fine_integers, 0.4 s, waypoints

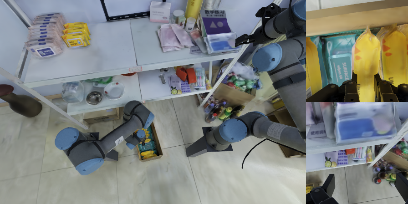R 378 -493 1180, 49 -1 -87, -1 -100 1, 87. L 135 91 146, 0 0 -100, 99 11 0, 24. Camera -180 -3 1691, 45 -2 -89, -5 -100 0
37817,-49350,118001,30282,-42,7960,8720,13533,9092,14572,-20885,-23428,8,2366

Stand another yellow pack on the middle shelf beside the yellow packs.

37817,-49350,118005,30282,-42,7962,8727,13480,8936,30000,-20884,-23470,13,13
